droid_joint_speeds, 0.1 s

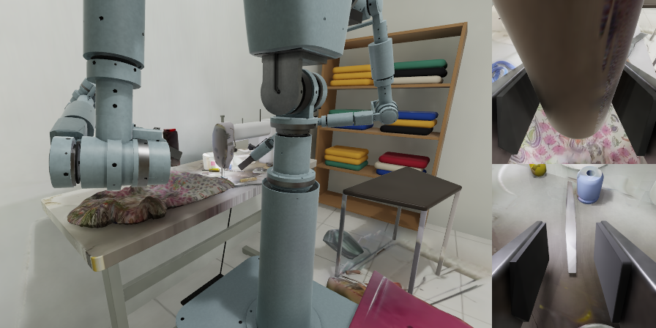R joints 83 -67 -108 -97 25 34 -8, 402 -245 33, 69 30 -66, 40 -92 1, 33. L joints -84 -80 110 -112 -61 73 64, 391 128 154, 8 -86 -50, -100 -10 0, 49. Camera -337 578 343, 63 -73 -26, -75 -66 0

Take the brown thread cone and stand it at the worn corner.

[0.06, -0.02, 0.00, 0.02, 0.00, 0.02, 0.01, 0.64, -0.10, -0.02, -0.48, 0.20, -0.08, -0.09, -0.02, 0.72]
